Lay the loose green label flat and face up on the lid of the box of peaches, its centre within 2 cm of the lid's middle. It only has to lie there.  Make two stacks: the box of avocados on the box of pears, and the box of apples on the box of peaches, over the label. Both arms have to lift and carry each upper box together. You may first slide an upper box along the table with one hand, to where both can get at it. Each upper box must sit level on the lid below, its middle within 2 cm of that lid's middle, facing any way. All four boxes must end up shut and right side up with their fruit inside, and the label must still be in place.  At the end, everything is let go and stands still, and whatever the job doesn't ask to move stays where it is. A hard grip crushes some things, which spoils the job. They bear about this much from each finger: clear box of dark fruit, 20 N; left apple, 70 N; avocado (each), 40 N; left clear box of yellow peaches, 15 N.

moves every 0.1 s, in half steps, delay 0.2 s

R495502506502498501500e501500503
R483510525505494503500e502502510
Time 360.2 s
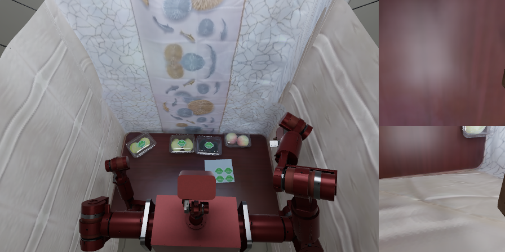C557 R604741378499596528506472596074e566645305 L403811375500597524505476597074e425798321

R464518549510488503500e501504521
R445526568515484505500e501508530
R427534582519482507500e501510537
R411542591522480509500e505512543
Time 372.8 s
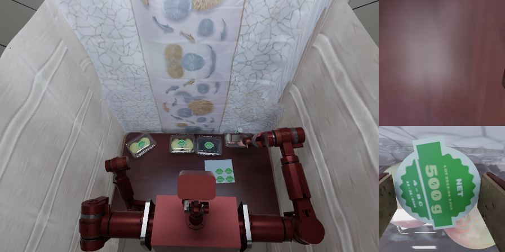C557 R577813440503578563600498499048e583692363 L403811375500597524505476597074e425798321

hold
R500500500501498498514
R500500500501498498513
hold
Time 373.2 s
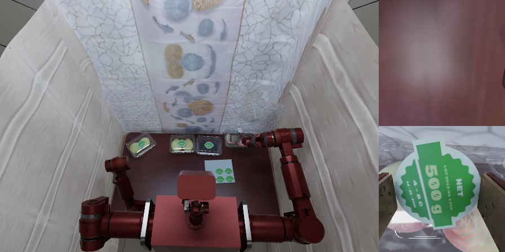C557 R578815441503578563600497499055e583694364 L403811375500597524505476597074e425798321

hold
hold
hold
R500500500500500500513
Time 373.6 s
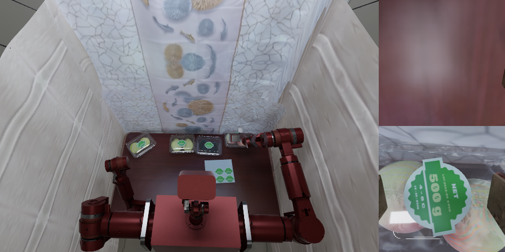C557 R578815441503578563600497499060e583694364 L403811375500597524505476597074e425798321

R500498500500500500513
hold
hold
hold
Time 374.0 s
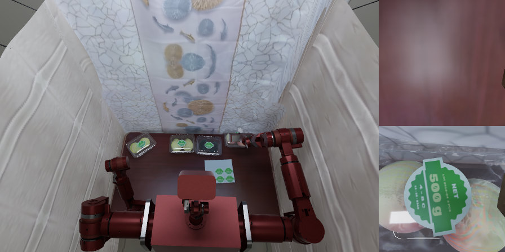C557 R578815441503578563600497499073e583693363 L403811375500597524505476597074e425798321

hold
R500478487
R499456475
R475448474489506499500
R450452470476510499500
R439452471474512498500
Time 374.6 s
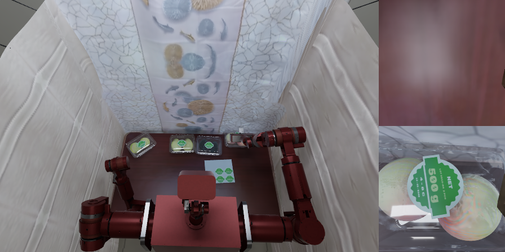C557 R577809436505580560600496497073e579687360 L403811375500597524505476597074e425798321

R439452469472512497500
R439452466472512497500
R440452467472512497500
R466472483486506497500
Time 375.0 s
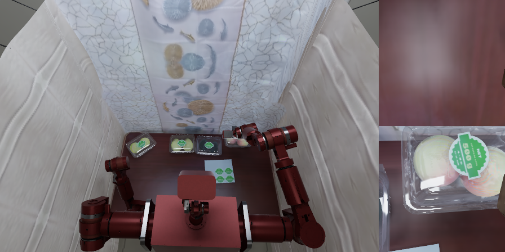C557 R564799429511591541599493489073e568680353 L403811375500597524505476597074e425798321

R491492495
hold
hold
hold
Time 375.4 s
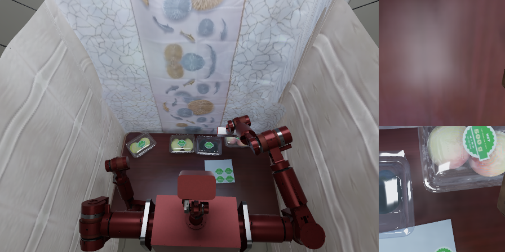C557 R559795427513593535599491487073e564679350 L403811375500597524505476597074e425798321

L498500504501502503500e497500501
L498498513500510509500e495500502
L497496523499520520500e489500503
L496496534500530531500e484500501
L494496542498538539500e479502501
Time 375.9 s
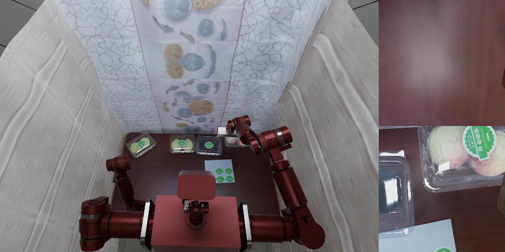C557 R559795427513593535599491487073e564679350 L403810378495597525515476596074e424798321

L498496548496546547500e475500501
L501496555496552556500e473500500
L508498556493556562500e471500499
L516500557490560567500e470500501
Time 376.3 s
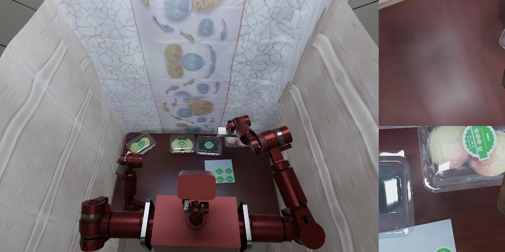C557 R559795427513593535599491487073e564679350 L403809388471591529553490584074e419798322

L523502557488564572500e470500501
L529506553484566575500e473500500
L538512549483564577500e474500498
L543520542483562577500e475500496
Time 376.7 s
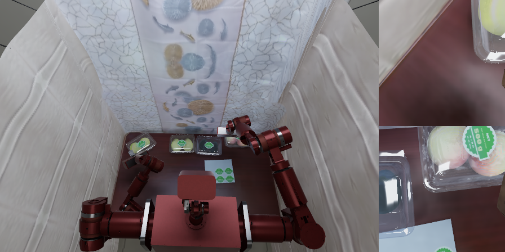C557 R559795427513593535599491487073e564679350 L408810400444571543580533550074e413798322

L548526533481562576500e476500494
L550532525482558574500e479500494
L550536517484552571500e481500493
L546538510483546563500e485500495
